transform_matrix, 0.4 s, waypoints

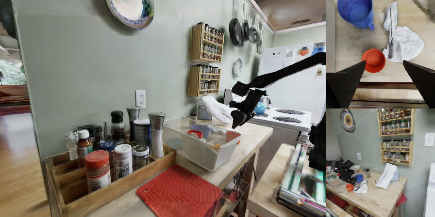R 309 7 87, 32 5 -95, 1 -100 -5, 86. Camera 41 760 317, 74 -64 -20, -65 -76 1
matrix: 0.947 0.010 0.322 0.309 -0.008 -0.999 0.052 0.007 0.322 -0.052 -0.945 0.087; gripper: 0.086

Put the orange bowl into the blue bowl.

matrix: 0.949 0.011 0.314 0.307 -0.006 -0.999 0.054 0.007 0.314 -0.053 -0.948 0.082; gripper: 0.084
